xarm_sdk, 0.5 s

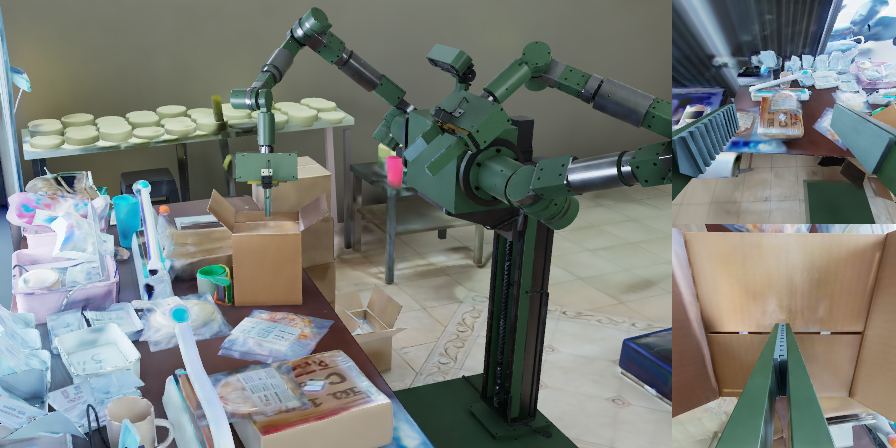R 472 -125 227, 5 14 -99, 96 -29 1, 0. L 342 478 505, 79 0 -62, 2 -100 2, 86. Camera 946 1676 868, -32 -88 -34, -94 34 0
right.set_servo_cartesian([471.9, -125.3, 227.5, 179.5, -8.5, 73.3])
right.set_gripper_position(0)
left.set_servo_cartesian([341.8, 478.3, 504.7, 177.9, -51.9, 2.6])
left.set_gripper_position(850)

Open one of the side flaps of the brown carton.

right.set_servo_cartesian([476.8, -121.3, 223.6, 179.8, -6.7, 73.2])
left.set_servo_cartesian([341.9, 478.2, 504.6, 177.9, -51.9, 2.6])
